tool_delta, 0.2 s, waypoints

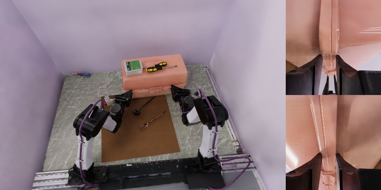R 181 828 595, -13 7 99, 1 100 -7, 23. L -99 829 559, 15 1 99, 0 -100 1, 22. Camera 946, -2 84 55, 100 2 0

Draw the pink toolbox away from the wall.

R501503499501501499477 L501497502499500501478
